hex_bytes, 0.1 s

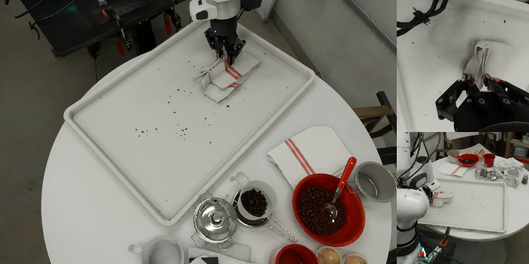R 96 613 576, 14 99 -10, 77 -17 -61, 34. Camera 648, 1 89 46, 100 -2 0

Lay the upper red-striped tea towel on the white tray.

8277FE801800800800FF6
